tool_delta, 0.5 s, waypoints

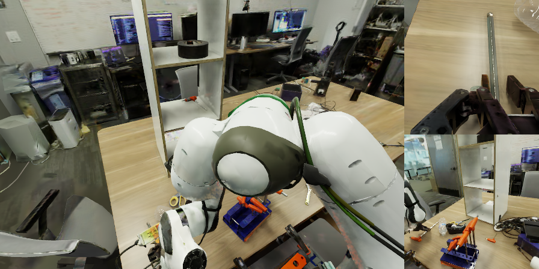R -166 809 372, -44 75 49, 80 8 59, 24. Camera 832, 0 59 81, 100 0 0

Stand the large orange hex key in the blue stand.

R492498518500502501501
